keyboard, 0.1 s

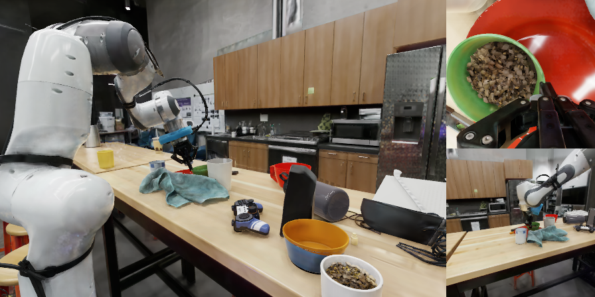R -151 230 975, 32 95 -3, -95 32 -1, 2. Camera 295, -1 15 99, 100 4 0

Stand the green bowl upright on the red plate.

> z22
